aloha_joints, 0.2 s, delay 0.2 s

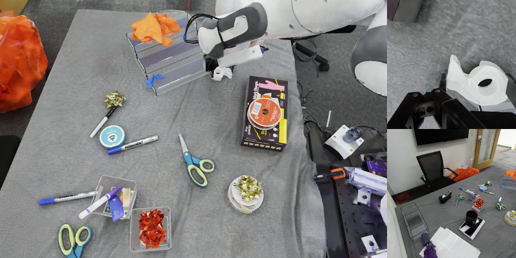R joints -23 54 -25 -92 32 140 4, 478 -481 19, 0 0 -100, 93 37 0, 71. Camera 539 137 742, 3 -46 -89, -100 -7 0
[-0.400, 0.938, -0.437, -1.613, 0.551, 2.437, 0.063, 0.81]

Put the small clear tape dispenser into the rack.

[-0.390, 0.910, -0.453, -1.619, 0.535, 2.405, 0.073, 0.36]
